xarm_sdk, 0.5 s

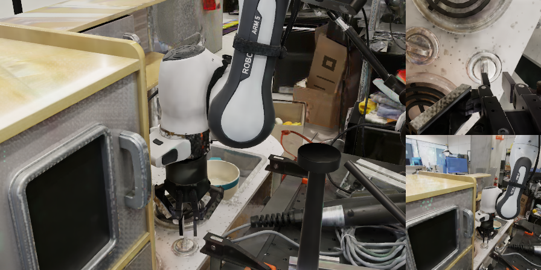R 488 -34 50, -3 -1 -100, -91 -41 3, 23. Camera 90 635 626, 43 -79 -44, -88 -48 0
arm.set_servo_cartesian([488.3, -33.8, 50.1, 178.5, 0.3, -65.6])
arm.set_gripper_position(220)

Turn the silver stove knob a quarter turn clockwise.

arm.set_servo_cartesian([494.6, -31.8, 25.5, 179.6, 0.2, -65.4])
arm.set_gripper_position(215)
